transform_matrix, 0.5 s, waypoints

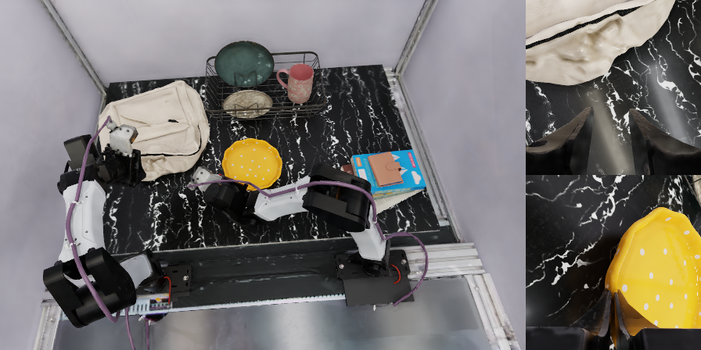R 276 84 54, 84 29 -46, 54 -61 58, 3. L 279 341 147, 67 -25 -70, -35 -94 0, 33. Camera -188 -5 932, 48 -1 -88, -7 -100 -2
right matrix: 0.114 0.535 0.837 0.276 0.734 -0.613 0.292 0.084 0.669 0.581 -0.463 0.054; gripper: 0.003
left matrix: 0.657 -0.351 0.667 0.279 -0.245 -0.936 -0.251 0.341 0.713 0.002 -0.702 0.147; gripper: 0.033

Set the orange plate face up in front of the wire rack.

right matrix: 0.132 0.535 0.834 0.266 0.805 -0.549 0.224 0.064 0.578 0.642 -0.503 0.023; gripper: 0.022
left matrix: 0.656 -0.351 0.667 0.280 -0.246 -0.936 -0.251 0.341 0.713 0.000 -0.701 0.147
